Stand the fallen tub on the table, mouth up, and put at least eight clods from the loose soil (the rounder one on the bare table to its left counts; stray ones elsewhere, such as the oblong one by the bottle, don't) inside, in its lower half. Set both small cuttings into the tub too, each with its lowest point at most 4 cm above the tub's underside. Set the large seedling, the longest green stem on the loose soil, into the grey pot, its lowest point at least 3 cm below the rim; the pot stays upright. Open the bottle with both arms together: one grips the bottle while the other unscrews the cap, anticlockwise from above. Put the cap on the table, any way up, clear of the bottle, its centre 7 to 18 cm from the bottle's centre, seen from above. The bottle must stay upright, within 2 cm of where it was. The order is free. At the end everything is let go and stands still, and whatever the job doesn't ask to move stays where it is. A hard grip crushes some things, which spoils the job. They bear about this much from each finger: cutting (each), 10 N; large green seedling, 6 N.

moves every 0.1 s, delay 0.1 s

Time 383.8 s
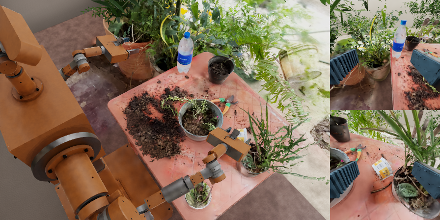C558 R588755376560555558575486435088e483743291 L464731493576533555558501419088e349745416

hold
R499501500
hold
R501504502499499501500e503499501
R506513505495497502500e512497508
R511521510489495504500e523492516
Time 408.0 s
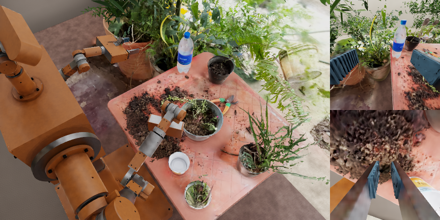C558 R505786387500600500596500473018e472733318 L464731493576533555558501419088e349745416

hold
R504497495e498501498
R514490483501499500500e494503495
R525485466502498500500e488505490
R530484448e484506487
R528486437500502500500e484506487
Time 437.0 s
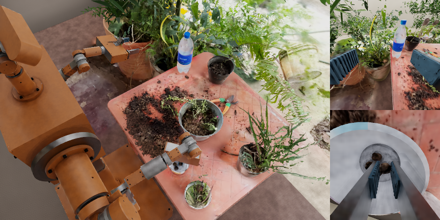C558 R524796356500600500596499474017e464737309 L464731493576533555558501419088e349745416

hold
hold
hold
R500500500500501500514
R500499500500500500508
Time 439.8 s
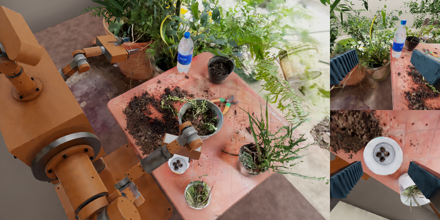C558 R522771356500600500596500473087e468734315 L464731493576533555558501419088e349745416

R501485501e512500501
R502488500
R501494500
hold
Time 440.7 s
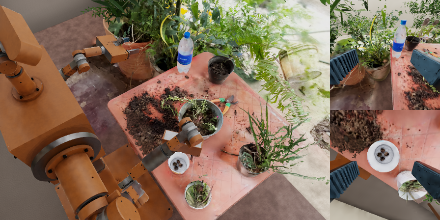C558 R524766360505600501598495480088e472733317 L464731493576533555558501419088e349745416

R529483564504469480500e520494511
R530476580503461474500e525492513
R527470591501456470500e529490515
R520467597498454467500e533487516
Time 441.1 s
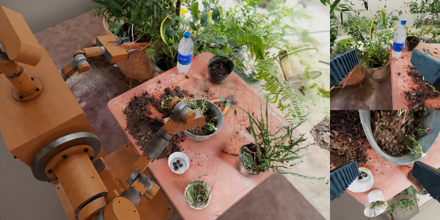C558 R536756393536592518586460533088e481730321 L464731493576533555558501419088e349745416

R513468596496454465500e534484516
R506471590493456464500e534483515
R502477581491459464500e534481514
R501483570490464466500e531481513
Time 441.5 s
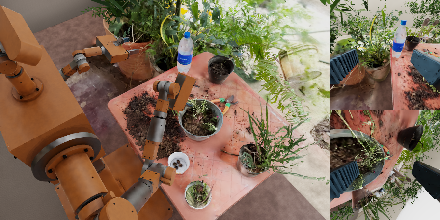C558 R539744433559568544517436575088e494724327 L464731493576533555558501419088e349745416

R502489555490470469500e528482511
R503493542491476474500e523484508
R505497528493483481500e517487506
R504499515496490489500e510492503
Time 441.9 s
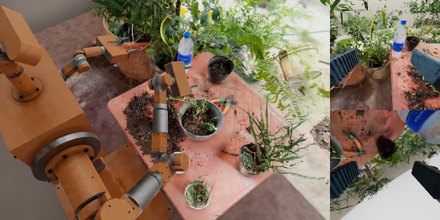C558 R540741450562552558469448579088e503718331 L464731493576533555558501419088e349745416

R502500505498497495500e504497502
hold
hold
hold
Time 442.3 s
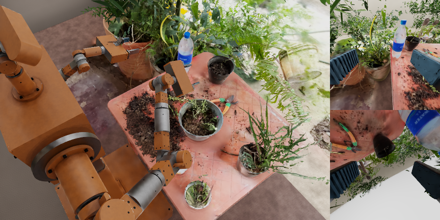C558 R541741453563549560461453579088e506716332 L464731493576533555558501419088e349745416

hold
R500500503500499500500e500499501
R499500511499496498500e500497504
R499501520499492495500e499494507
R497501529499489493500e497491510
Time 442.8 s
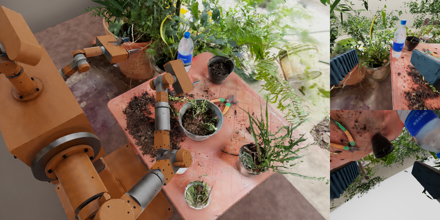C558 R540741458561547564454455577088e505715333 L464731493576533555558501419088e349745416

R496503534498487491500e496488513
R494502538498485489500e495486516
R493501539499484488500e494485516
R491500538499483487500e493484517
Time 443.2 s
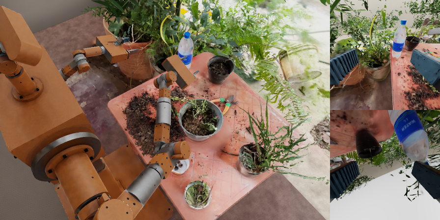C558 R538742474552539576432465564088e504710339 L464731493576533555558501419088e349745416

R491500534499484486500e493483516
R491499530500485486500e493483516
R491499526500485486500e493484514
R492498520501486487500e493486512
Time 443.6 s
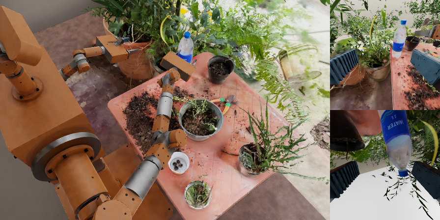C558 R534742487539530587413482545088e501703345 L464731493576533555558501419088e349745416

R493497515501489489500e493488510
R495497511501491491500e494489509
R496497507501493493500e496492506
R499499503500497495500e498496503
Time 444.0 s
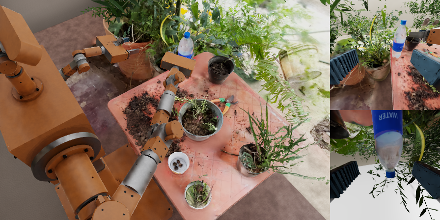C558 R531740492530523593405494532088e499699349 L464731493576533555558501419088e349745416

Re498498502
hold
hold
hold
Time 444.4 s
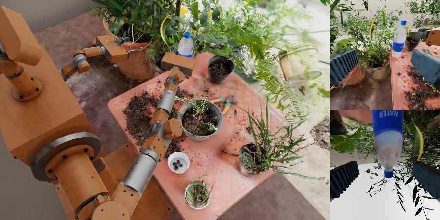C558 R531740492529523593405496531088e498698349 L464731493576533555558501419088e350745416

hold
L504502501e504501503
L514507504498500502500e515503510
L527514508496501505500e530505520
L540516512495502506500e544505529
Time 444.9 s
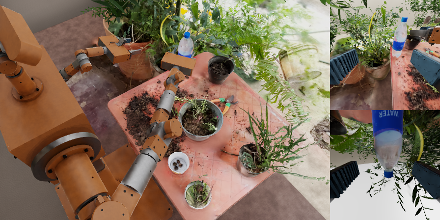C558 R531740492529523593405496531088e498698349 L469735495575538554558501419088e357745421

L548516516494502507500e554502536
L554512519494501509500e562496542
L556505521494501510500e568489546
L556497522495501511500e570481546
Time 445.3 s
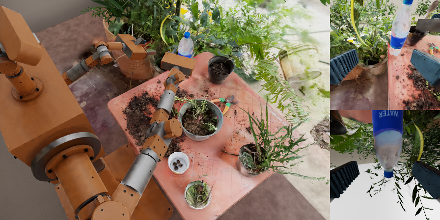C558 R531740492529523593405496531088e498698349 L490743502569554548556501417088e380743436

L551489523495501512500e569473546
L545481522495500511500e565467543
L538474522497499510500e558463539
L530472519497499510500e550462533
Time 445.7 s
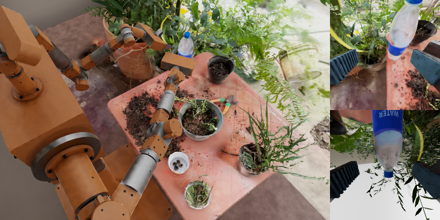C558 R531740492529523593405496531088e498698349 L509738511558569543556504417088e405732453

L521473516498499508500e540465526
L514477512499500506500e528472519
L508484507499500503500e517482511
L504493503e507493504
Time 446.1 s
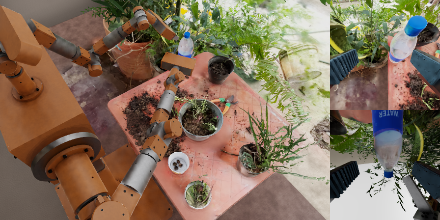C558 R531740492529523593405496531088e498698349 L515729516551576541556507418088e418721462

hold
hold
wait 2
L502500499500500501500e503498501
L509502497498501502500e508492503
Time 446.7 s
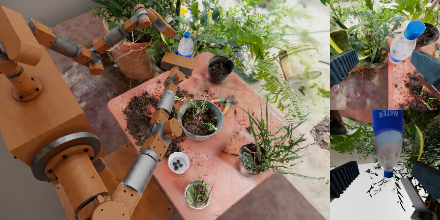C558 R531740492529523593405496531088e498698349 L515729516551576541556507418088e420719463

L518503495496502504500e515485507
L524502494495503505500e521477510
L528500493495503506500e525470511
L528500493494503508500e527464512
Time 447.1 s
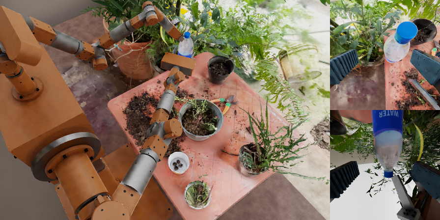C558 R531740492529523593405496531088e498698349 L523731513546582534553506415088e426712465

L526497494493502509500e529457513
L521493496493500509500e528453512
L516489498493499509500e526451510
L511487500493498508500e524450508
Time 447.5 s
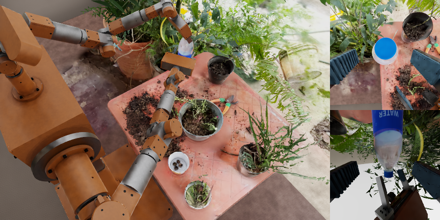C558 R531740492529523593405496531088e498698349 L533731510534591522551502414088e439692471

L506484502494496508500e521451506
L501482503494495507500e517452504
L498481504495495506500e513457503
L496483505496495505500e510464501
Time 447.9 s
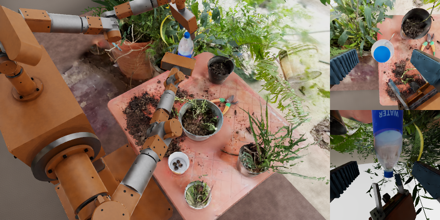C558 R531740492529523593405496531088e498698349 L534725511522596515556500417088e446674473

L496486504498496503500e507473500
L498491502499498502500e503485500
L499497502e502492500
L500499501
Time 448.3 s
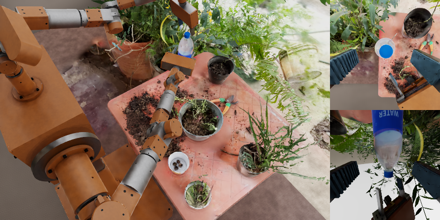C558 R531740492529523593405496531088e498698349 L533722512518597513559500419088e449665473

L500499500
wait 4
L500505500500499500495
L501508499500499500495
L501508499500500500492
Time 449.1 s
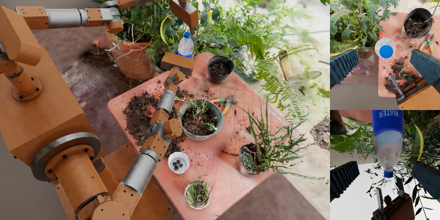C558 R531740492529523593405496531088e498698349 L533722512519597513559500419085e449665473

L500506499500500500492
L500505499500500500492
L501506500500500500492
L501506500500500500492
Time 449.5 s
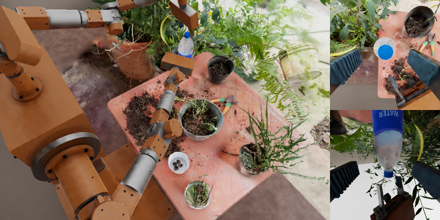C558 R531740492529523593405496531088e498698349 L534725511519597513559500419075e449667472

L500506499500500500492
L501505500500500500492
L500505500500500500492
L500504500500500500492
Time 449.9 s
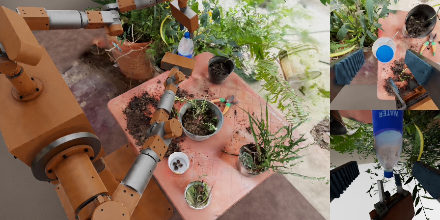C558 R531740492529523593405496531088e498698349 L534728511518597513559500420065e449667472

L501504500500500500492
L501504500500500500492
L501504500500500500492
L500504500500500500492
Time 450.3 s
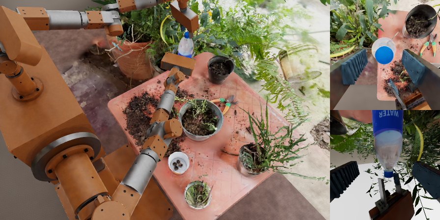C558 R531740492529523593405496531088e498698349 L534729511519597513559500420055e449668472

L500504500500500500494
L500503500
L501503500
L501504501e503500495
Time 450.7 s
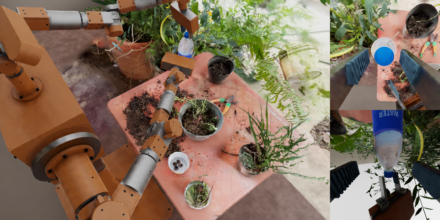C558 R531740492529523593405496531088e498698349 L534730511519597513560500420050e449668471

L501504500
L501503499
L500501500499500500495
L500500500500500500495
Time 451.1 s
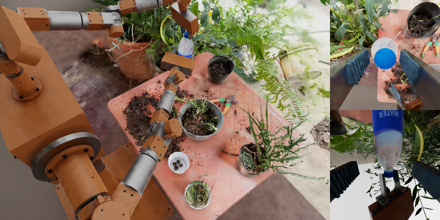C558 R531740492529523593405496531088e498698349 L534732512518597514559500420048e450668470

L500499500500500500492
L500500500500500500492
L500500500500500500492
L500500500500500500492
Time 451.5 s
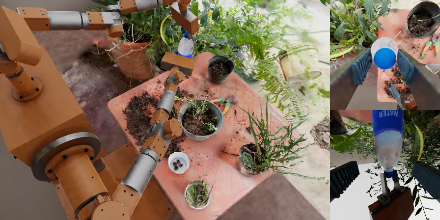C558 R531740492529523593405496531088e498698349 L534732512518597514559500419039e450668470

L500499500500500500492
L500500500500500500492
L500500500500500500492
L500500500500500500492
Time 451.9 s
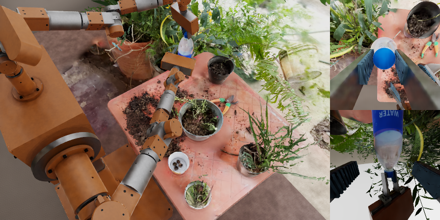C558 R531740492529523593405496531088e498698349 L534732512518597513559500419032e450668470

L500500500500500500495
L500500500500500500495
L500500500500500500506
hold
